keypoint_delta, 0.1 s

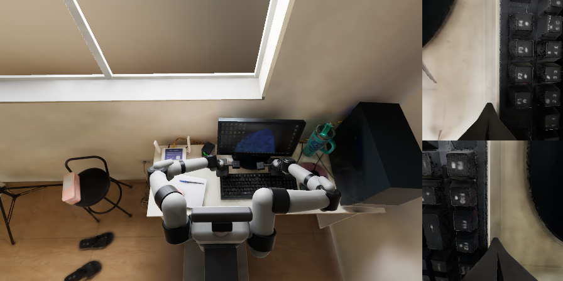R 358 1260 521, -10 99 5, -2 -5 100, 0. L 94 1265 516, 38 93 0, 1 0 -100, 0. Camera 1300, 0 86 51, 100 0 0

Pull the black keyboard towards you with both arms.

R501502487500499486501502486 L500501487501499487501501486
